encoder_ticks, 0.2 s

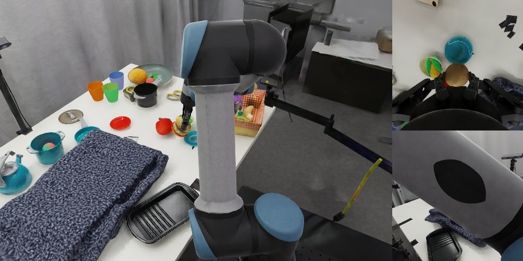R joints -234 -61 104 -135 -78 99, 502 -385 94, 19 9 -98, -46 89 -1, 58. Camera -49 472 892, 38 -67 -64, -87 -50 0
-619,1359,3226,509,1155,3171,58

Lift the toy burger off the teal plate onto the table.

-602,1343,3246,506,1109,3169,18
